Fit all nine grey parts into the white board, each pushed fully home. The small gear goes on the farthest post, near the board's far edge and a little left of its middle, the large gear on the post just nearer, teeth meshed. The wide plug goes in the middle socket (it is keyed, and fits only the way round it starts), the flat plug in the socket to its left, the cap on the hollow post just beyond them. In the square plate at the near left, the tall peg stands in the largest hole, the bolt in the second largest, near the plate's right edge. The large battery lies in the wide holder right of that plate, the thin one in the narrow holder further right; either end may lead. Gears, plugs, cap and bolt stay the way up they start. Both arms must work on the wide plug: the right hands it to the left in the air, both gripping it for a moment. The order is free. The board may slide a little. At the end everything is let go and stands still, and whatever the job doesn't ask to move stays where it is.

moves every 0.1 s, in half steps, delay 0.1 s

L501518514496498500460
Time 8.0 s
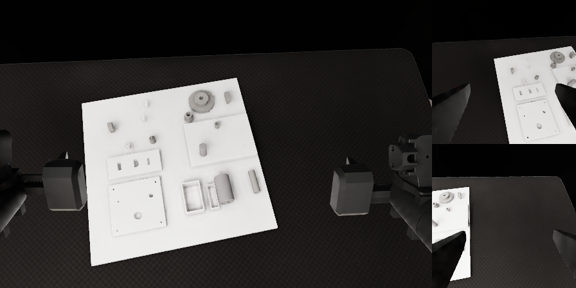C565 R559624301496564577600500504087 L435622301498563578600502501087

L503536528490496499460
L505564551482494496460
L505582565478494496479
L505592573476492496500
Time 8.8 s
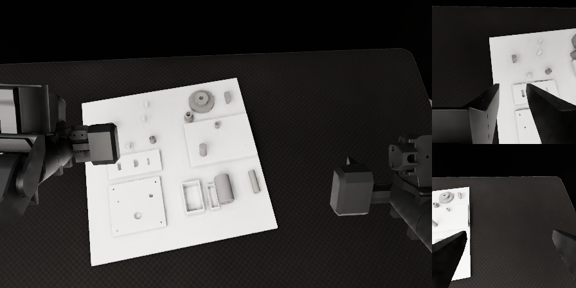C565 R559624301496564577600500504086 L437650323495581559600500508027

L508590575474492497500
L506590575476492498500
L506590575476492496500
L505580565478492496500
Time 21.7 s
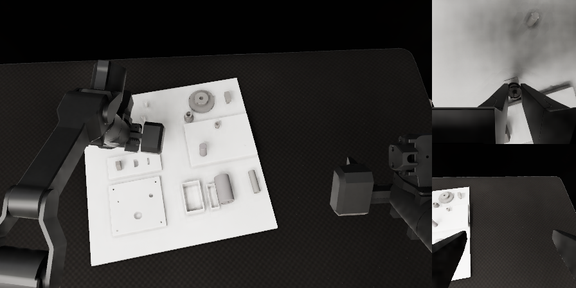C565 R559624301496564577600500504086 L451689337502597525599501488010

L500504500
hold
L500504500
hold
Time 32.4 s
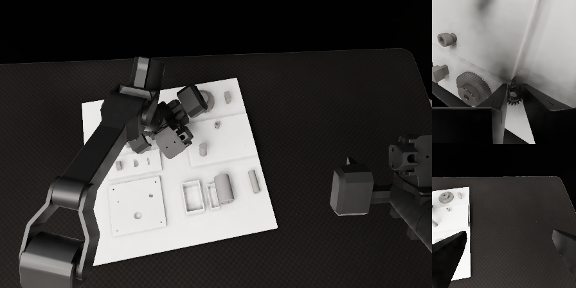C565 R559624301496564577600500504086 L480689351534587537419547464012

L500500500500500500495
L500500500500500500495
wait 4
L496486502497490494490
L493470505493478487490
L478470518483442470490
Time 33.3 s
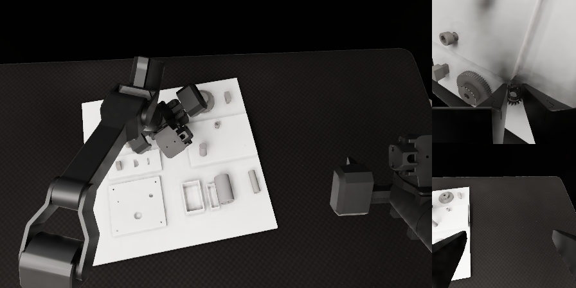C565 R559624301496564577600500504086 L480688352534586537422548461012

L467476527476414457490
L458486532472396445490
L456490532470394441490
L455490531470394437490
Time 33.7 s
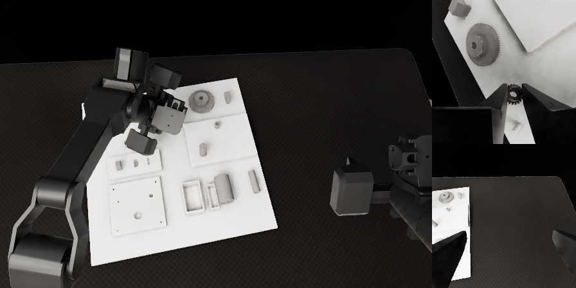C565 R559624301496564577600500504086 L473684357534583545475554420012

L455488531471396435490
L455490527471402433490
L457488526473406433490
L462496520478422443490
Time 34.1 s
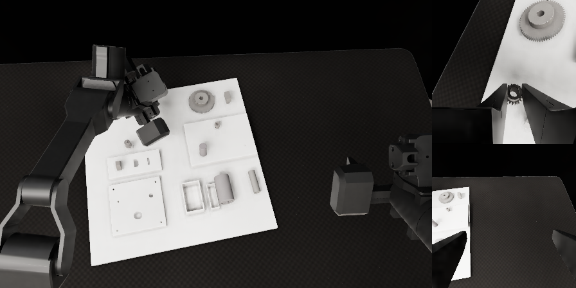C565 R559624301496564577600500504086 L464682362534577554556530422012

L470498517483436454490
L483506510489460471490
L489512507494476481490
L494508503499492492490
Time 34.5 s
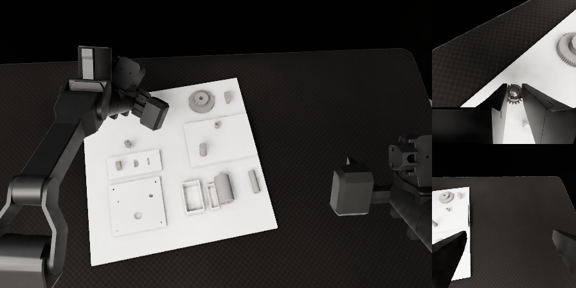C565 R559624301496564577600500504086 L459682365532574559586503450012

L496504502
hold
hold
hold
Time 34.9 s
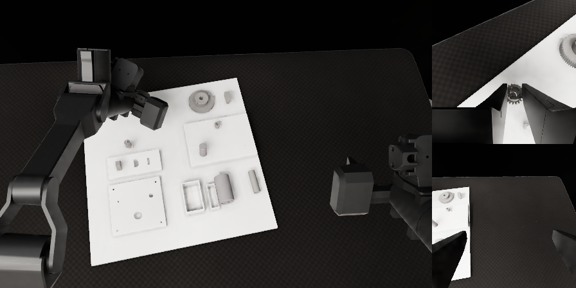C565 R559624301496564577600500504086 L459683366532574559588500452012

hold
L500506500
L500508500
L500510498
L500510498
L502510500
